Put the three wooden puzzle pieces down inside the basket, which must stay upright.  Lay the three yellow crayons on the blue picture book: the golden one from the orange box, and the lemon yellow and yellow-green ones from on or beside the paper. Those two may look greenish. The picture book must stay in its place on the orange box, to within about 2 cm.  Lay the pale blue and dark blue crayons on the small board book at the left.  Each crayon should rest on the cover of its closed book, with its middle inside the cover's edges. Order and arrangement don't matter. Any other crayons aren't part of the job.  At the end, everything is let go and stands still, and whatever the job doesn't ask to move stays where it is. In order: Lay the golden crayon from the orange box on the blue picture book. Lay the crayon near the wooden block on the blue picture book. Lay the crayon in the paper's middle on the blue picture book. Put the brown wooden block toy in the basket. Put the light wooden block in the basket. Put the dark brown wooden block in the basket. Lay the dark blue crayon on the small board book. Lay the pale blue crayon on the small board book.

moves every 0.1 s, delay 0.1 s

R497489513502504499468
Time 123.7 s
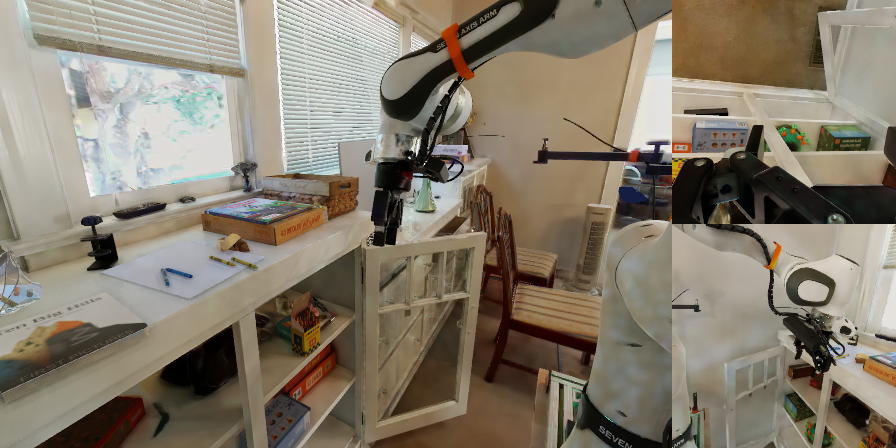C517 R523562406486595473461470413087e612466340

R493479525504508498468
R489473537506511497470
R487472546507513495480
R487474549507513494489
R490482538505510494500
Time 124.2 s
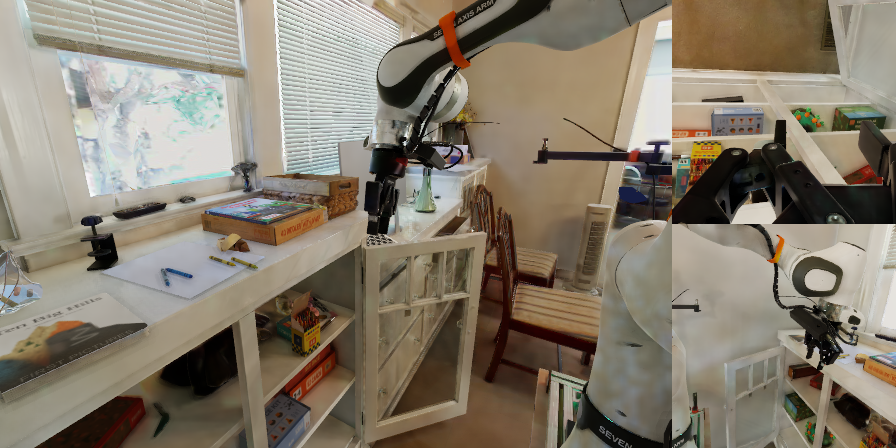C517 R519554416483597481451475416055e610466342

R489485538505510494500
R489486540505511494500
R487484545506512494500
R489487537505510495500
R487487539505510495500
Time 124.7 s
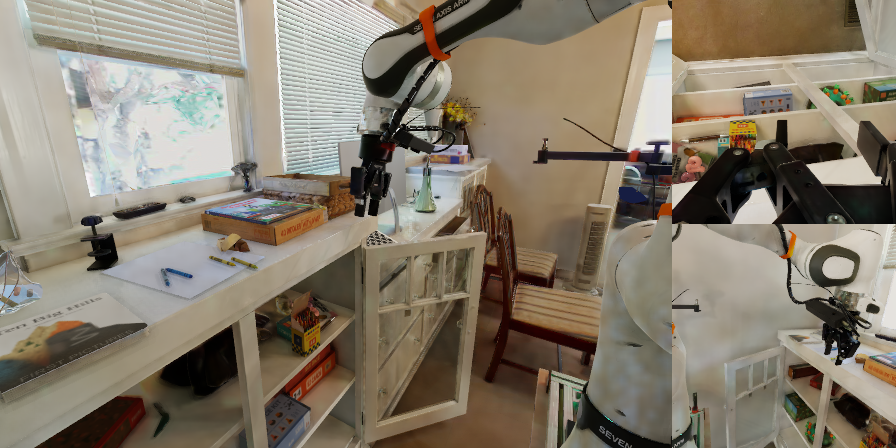C517 R514549429484598489441482421055e602466346

R486487542505511495500
R484486547506512495500
R487489539505510496500
R485490541506510496500
R484490543506511496500
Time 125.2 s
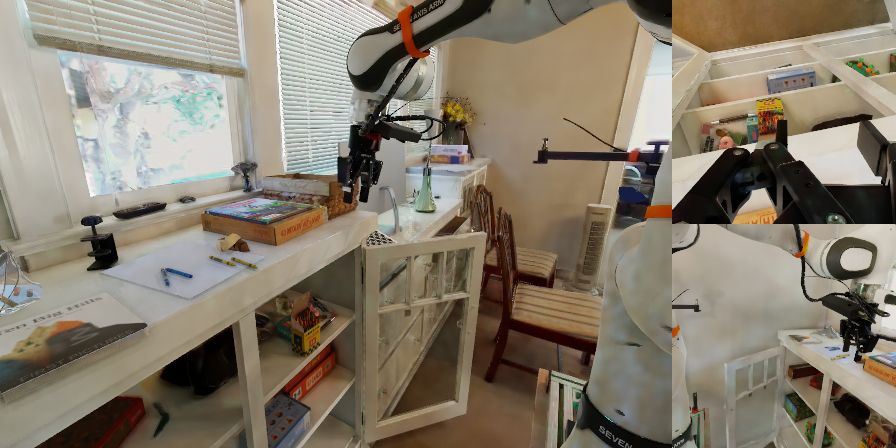C517 R509544442485599497432488428055e595466351

R482488548507513497500
R485490541506511497500
R484491543506511497500
R483491546507511498500
R481490551507513498500
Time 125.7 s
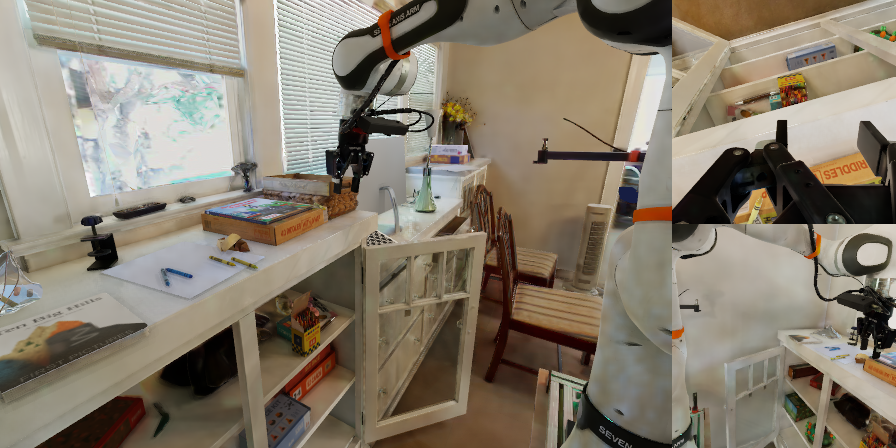C517 R504540454487599505423493437055e587468357

R484493542506510498500
R484494544506511498500
R483494547507512498500
R482492550507512499500
R485494544506510499500
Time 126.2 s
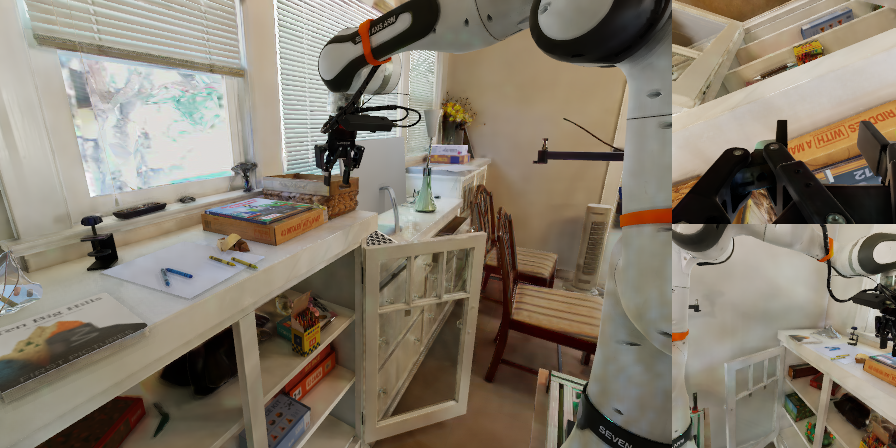C517 R498538468487598513416497447055e579472363

R486496541505508499500
R487498537504507499500
R488498533504506499500
R489499529503506499500
R491499525502505499500
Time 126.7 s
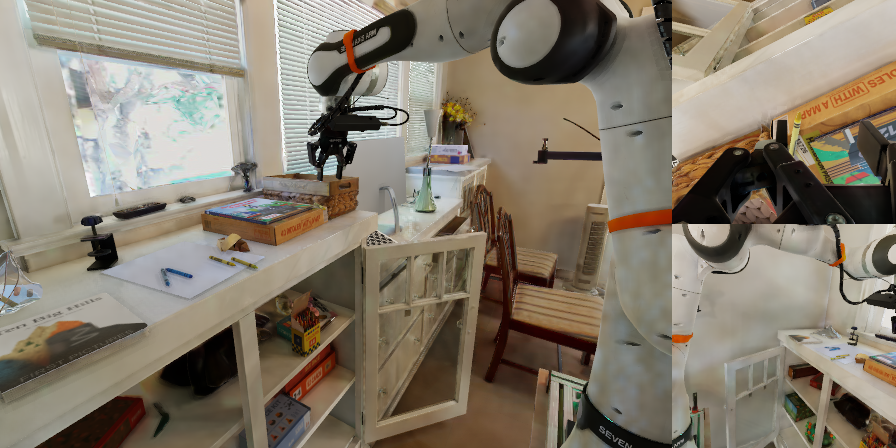C517 R493537479489597519412499453055e572476368

R493499521502504499500
R494499518501504499500
R495500516501503499500
R496500515500503499500
R496500514500503499500
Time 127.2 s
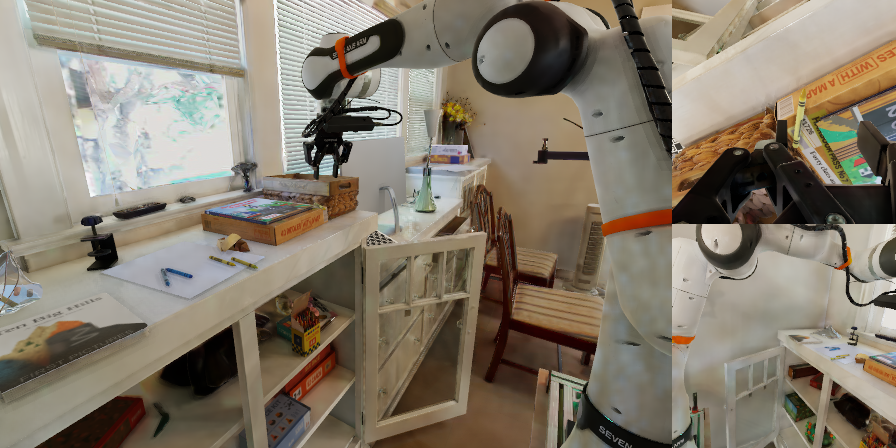C517 R491536484489597522411500455055e569479372

R497500511499503499500
R498501507499503499500
R500501504
R501501502
R501500502
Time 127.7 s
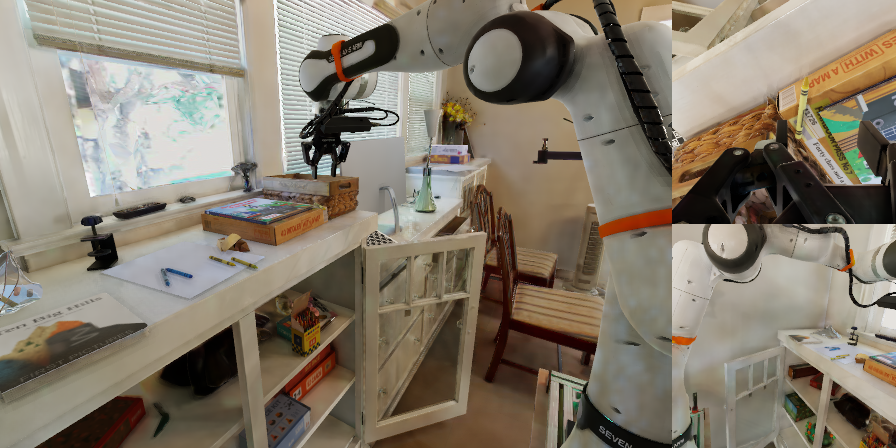C517 R490536486489597524410501456055e567480373

R501500502
hold
hold
hold
hold
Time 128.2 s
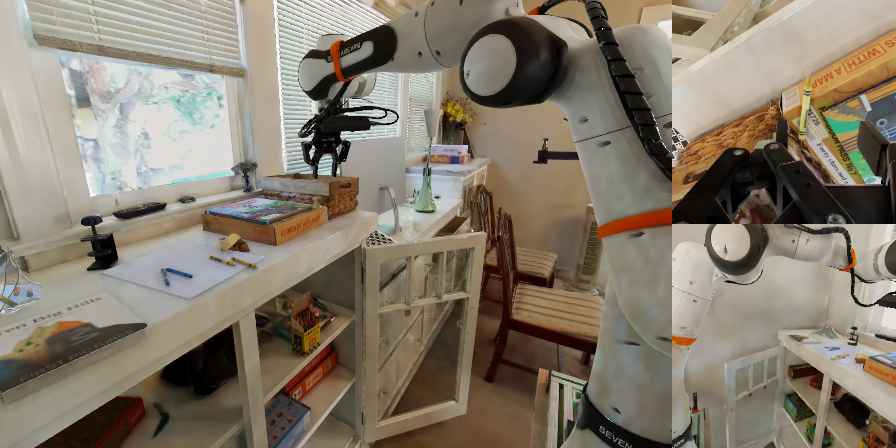C517 R490536487491597522410501457055e566481374

hold
hold
hold
hold
hold
R500515501500500500466
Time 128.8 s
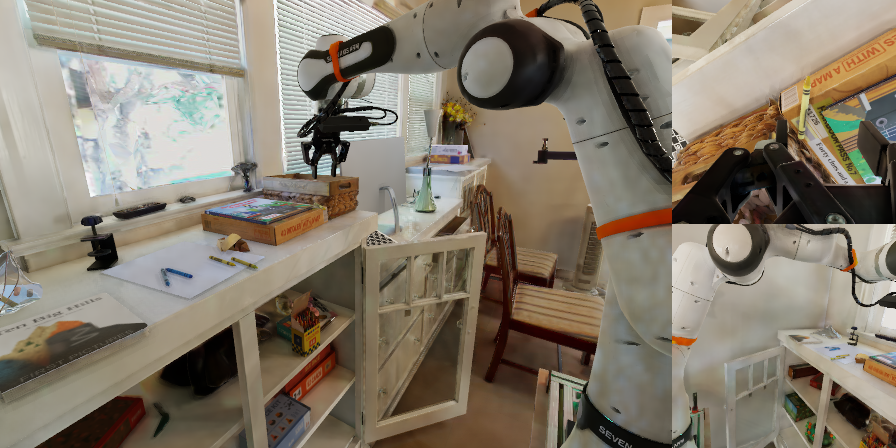C517 R490536487491597522410501457055e566482375

R499530504500501501466
R499529504500501501469
R498537508501501501478
R497537509502502501488
R496537509
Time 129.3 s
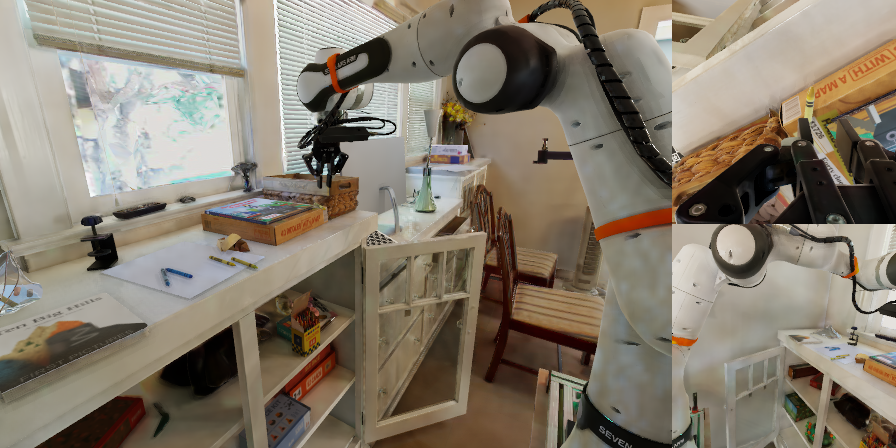C517 R490545489492597521409501459021e564483376

R497527506
R497523505
R498519504
R498518504
R498517504
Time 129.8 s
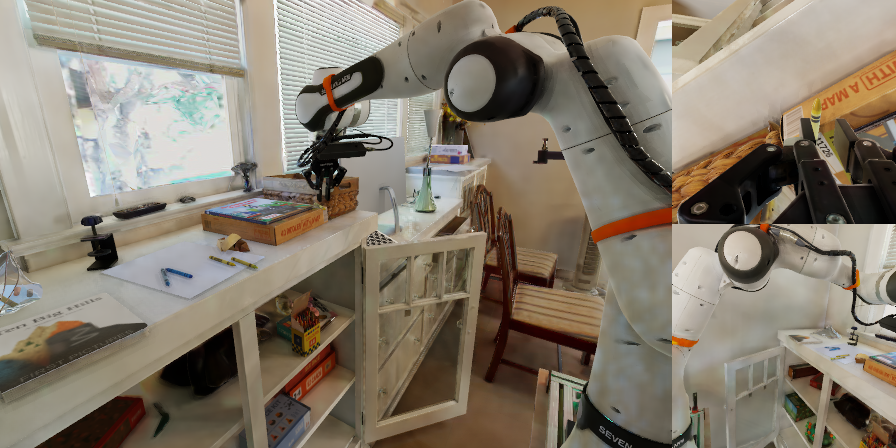C517 R489554491492597521408502460022e562485378

R498516503
R498514503
R498513503
R498513503
R499512502
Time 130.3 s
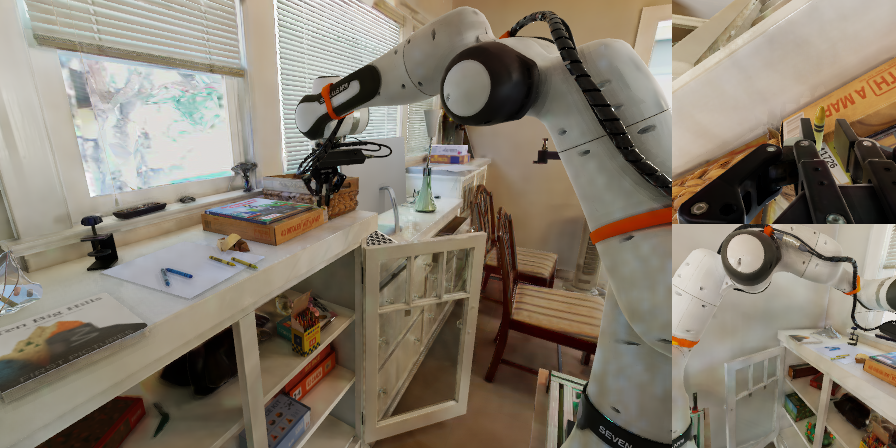C517 R488559492493597521408502460022e561486378

R499510502
R499507501
R499504500
R499503500
R499503500
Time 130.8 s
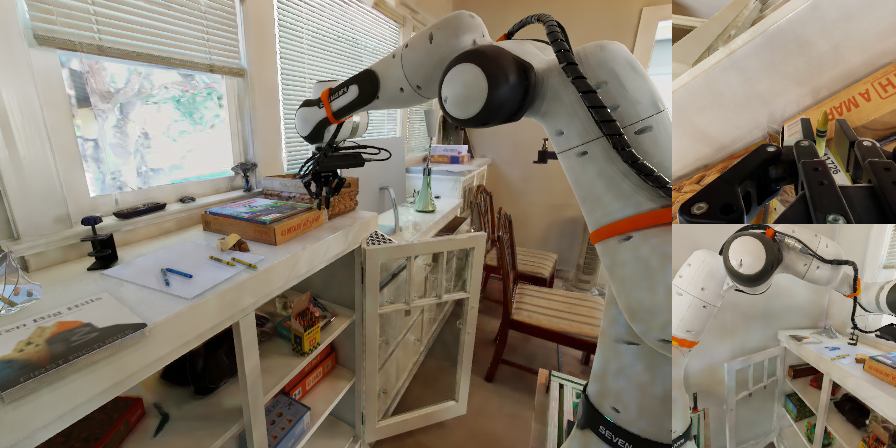C517 R488560492492597522408502460022e561487379

R500503499
R500501497
R500500496
R500500495
R500500495
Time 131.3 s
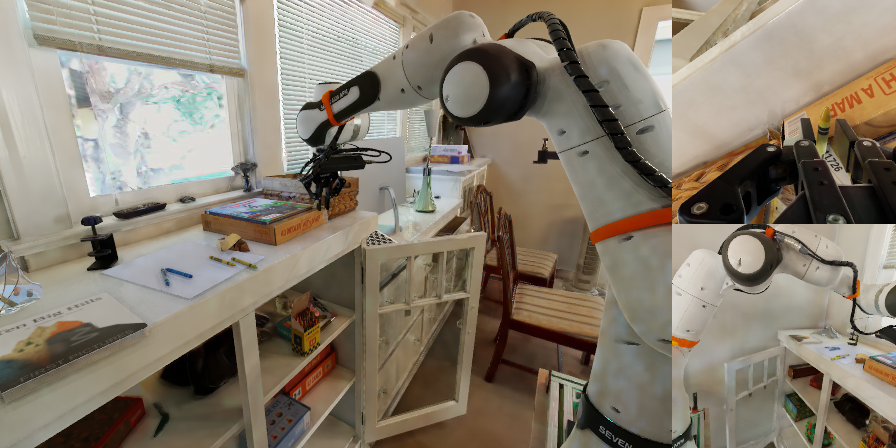C517 R488561493491597523408501460022e561486378

R500500496
R500500497
hold
hold
hold
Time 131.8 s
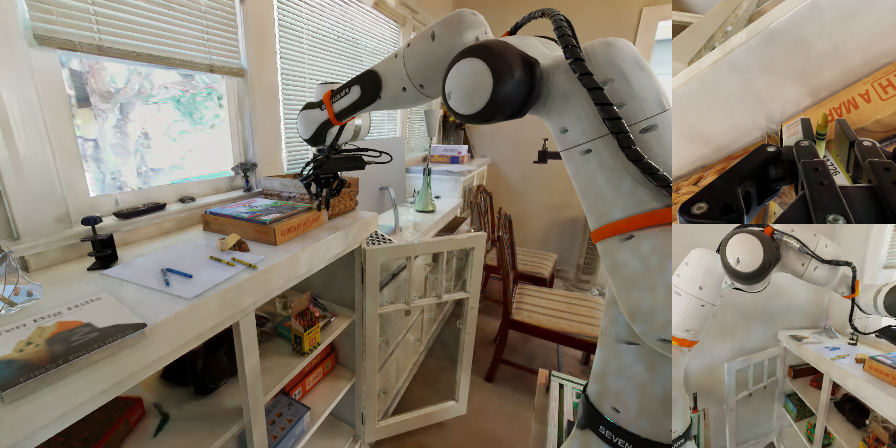C517 R488561492491597523408500460022e562486378

hold
R500499501500500500478
R500500501500500500478
R500499501500500500480
R500499501500500500490
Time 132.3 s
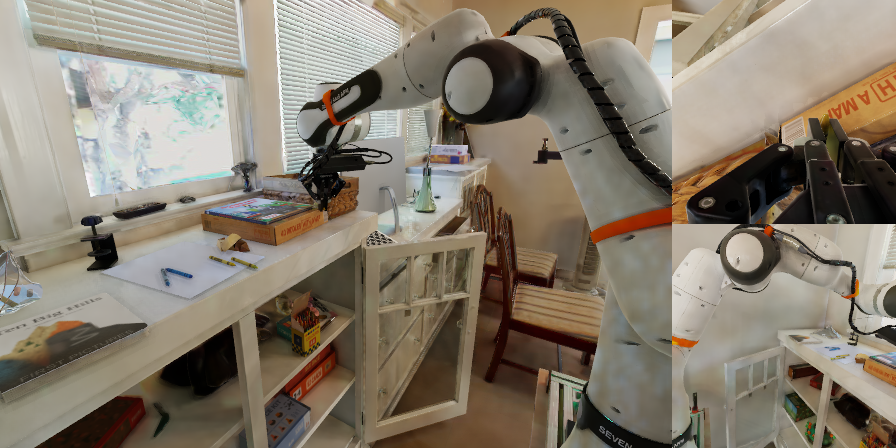C517 R488561492491597523408500460007e562486378

R500499501500500500493
R500499501500500500493
R500499501500500500493
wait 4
R501493500
R502487498
R503472495
R505459491
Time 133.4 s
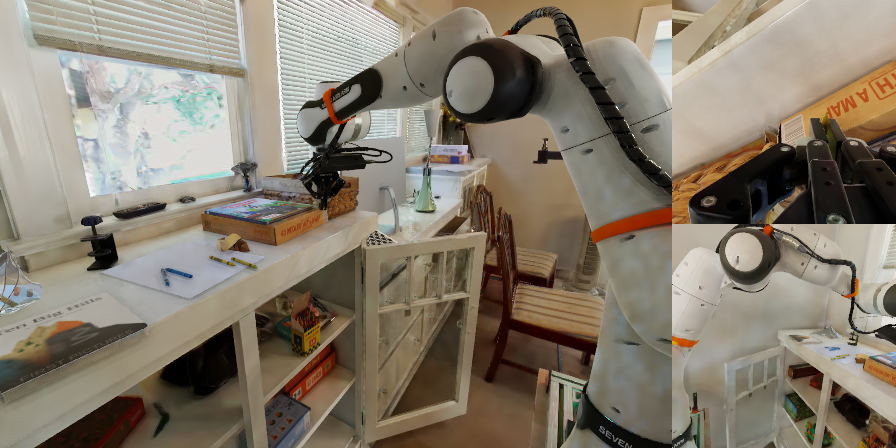C517 R488559492490597523409500460007e563485377

R505466491
R505477493
R504491496
R504500499499500497493
R503503500499500497493
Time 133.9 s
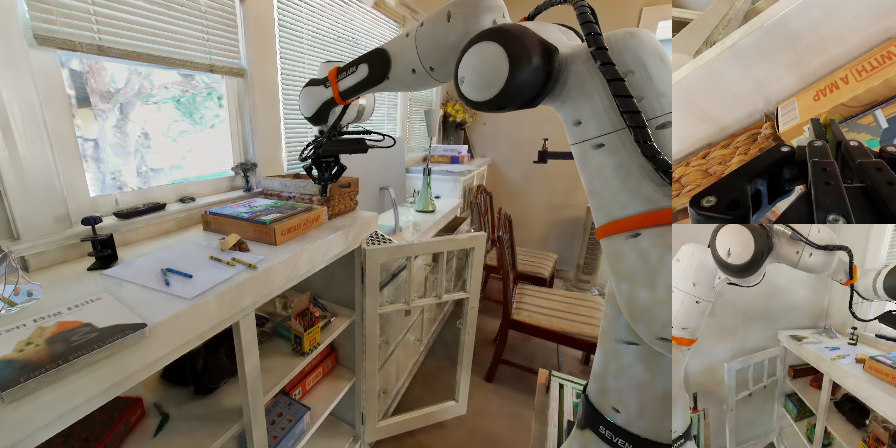C517 R489550489488597522409498459007e565482375

R502502502
R501501503
R500500504
R499500504
R499500503
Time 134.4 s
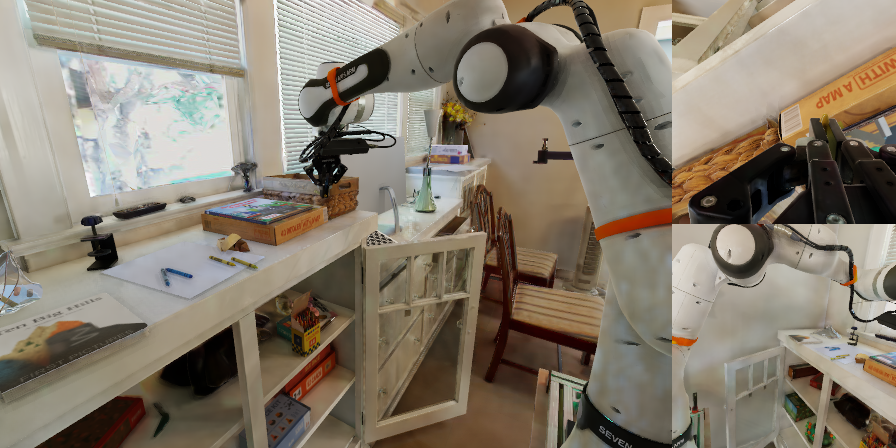C517 R489550489490597522409500459007e565483376

R499500502
hold
hold
hold
hold
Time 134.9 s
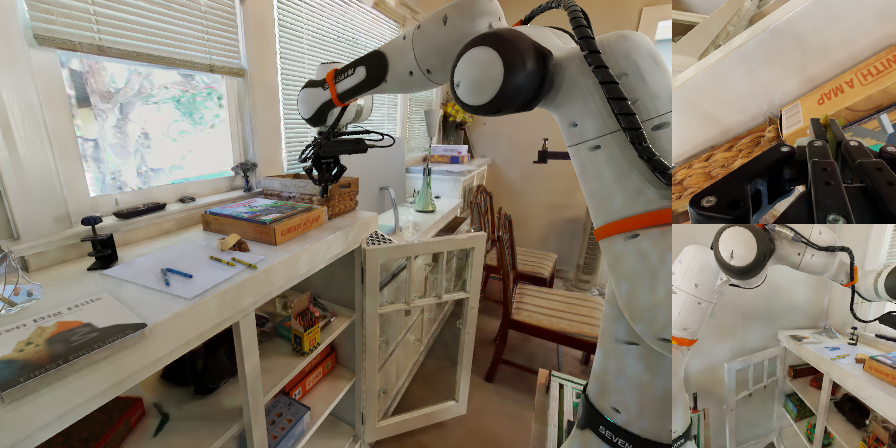C517 R489550490491597522409500459007e564483376

R493487496500494500493
R486474493500487500493
R471476493500481500493
R458483494499478500493
R461495497499482501493
R459511502498482502493
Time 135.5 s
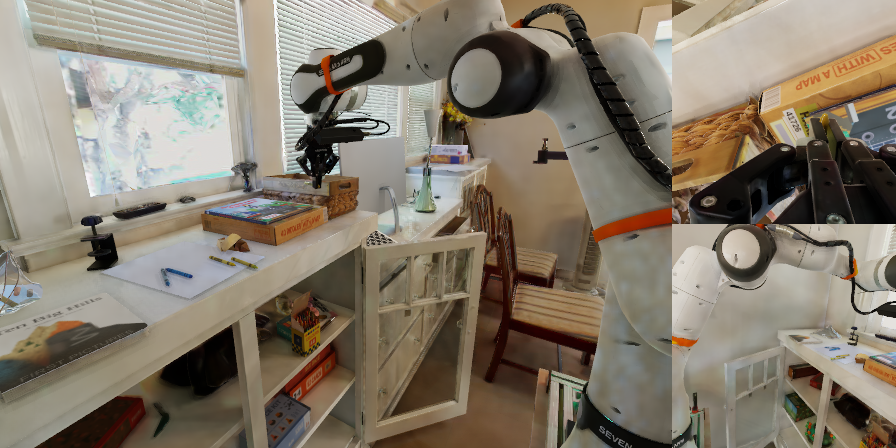C517 R481542486489597521418503443007e562486377

R463521506498482503493
R466523508498483503493
R473522509498487503493
R479519508498490504493
R484516507498493504493
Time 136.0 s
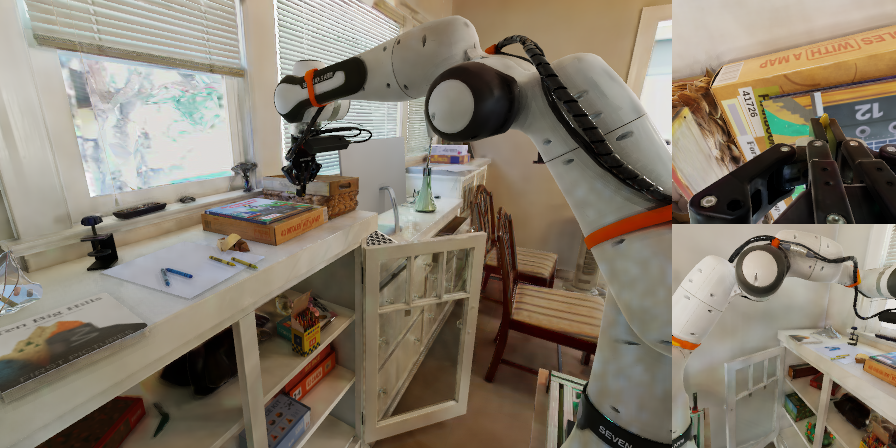C517 R471551488487597518430504429007e556492382

R487512505499494505493
R488509505499495505493
R488507505499496505493
R488507505499496506493
R488508506499496506493
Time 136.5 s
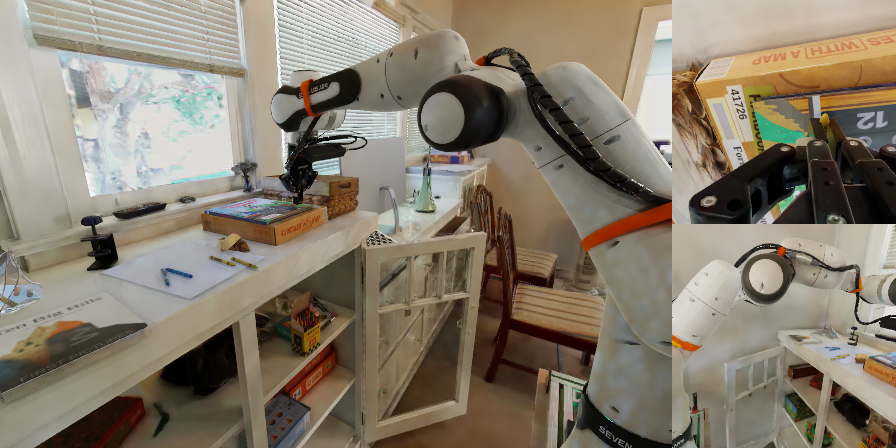C517 R470555488487598517433504426007e554495384

R488508506499496506493
R488506506500497506493
R489503506500498506493
R490501505500498506493
R491499505500499506493
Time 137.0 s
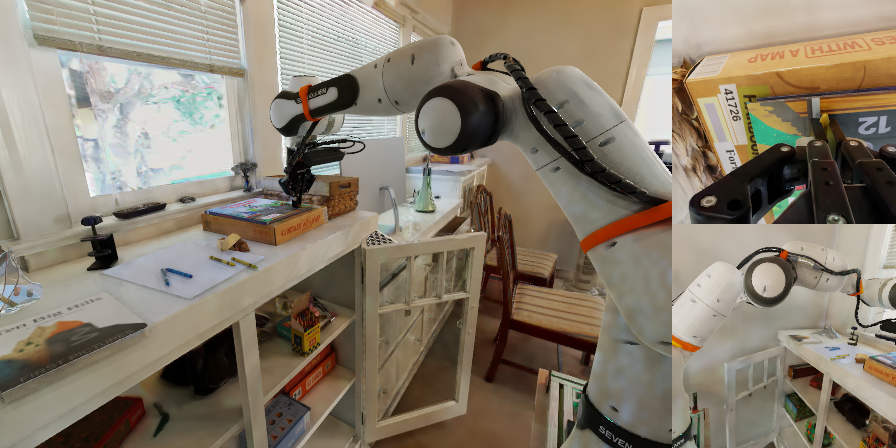C517 R469558488487598516435504424007e554497385

R491499505500499506493
R492499505500499506517
R494500504499499505517
R497500502499499503516
R498500501500500502508
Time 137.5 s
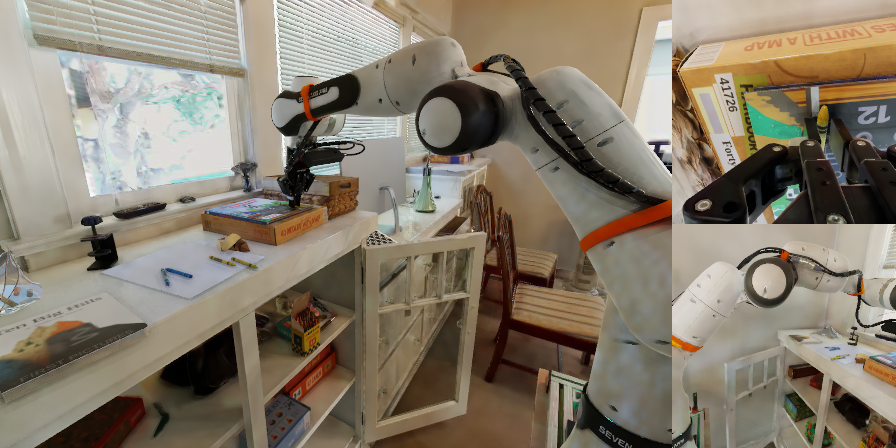C517 R467557490482597516436501423024e554497385

hold
R499500498
R500501498
R501501498
R502501498
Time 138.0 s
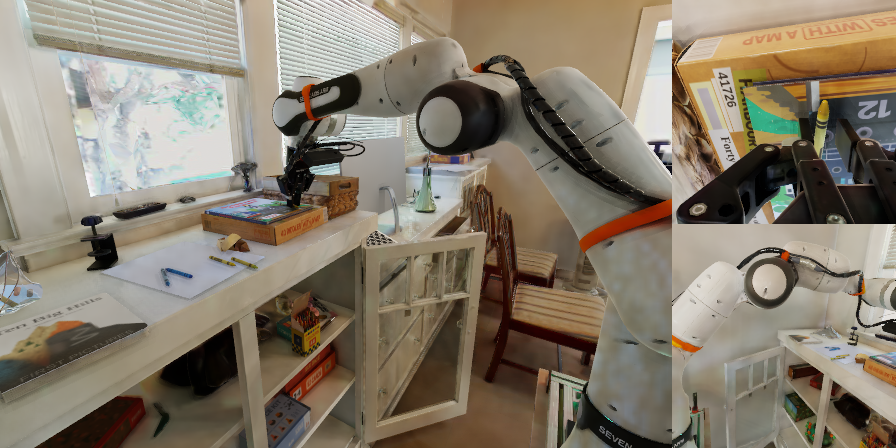C517 R466557490481597516436500423024e555497386

R502501498
R502501498
R501501498
R501501498
R501500498
R501499499
R502498499
R502498499
